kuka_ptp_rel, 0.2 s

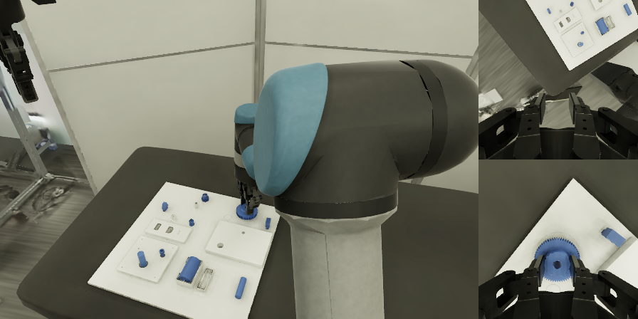R joints -161 -59 98 -129 -89 77, 542 86 43, -1 1 -100, -85 -53 0, 31. L joints -171 -106 86 -70 -90 50, 326 440 465, -1 1 -100, -65 -76 0, 30. Camera -123 -12 700, 79 14 -60, 18 -98 0

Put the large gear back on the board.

R: GRIP(0.0)
L: GRIP(29.9)
